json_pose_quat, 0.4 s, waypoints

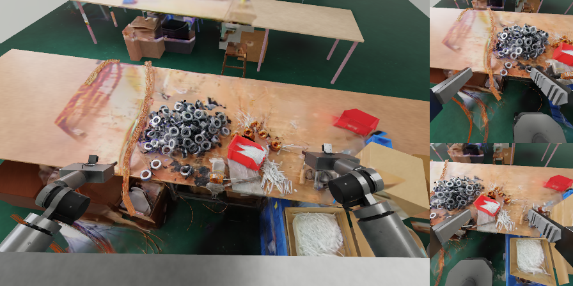R 542 -421 565, 75 0 -67, -1 -100 -2, 78. L 514 420 494, 75 -1 -66, -1 -100 0, 78. Base. Camera 80 -2 1222, 60 -3 -80, 1 -100 4
{"right": {"position": [0.542, -0.421, 0.565], "rotation": [0.007, -0.913, 0.011, -0.409], "gripper": 0.078}, "left": {"position": [0.514, 0.420, 0.494], "rotation": [0.001, 0.911, -0.008, 0.412], "gripper": 0.078}, "base": [0.000, 0.000, 0.000]}

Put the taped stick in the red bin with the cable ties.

{"right": {"position": [0.542, -0.420, 0.565], "rotation": [0.007, -0.913, 0.010, -0.408], "gripper": 0.077}, "base": [0.018, -0.007, 0.011]}
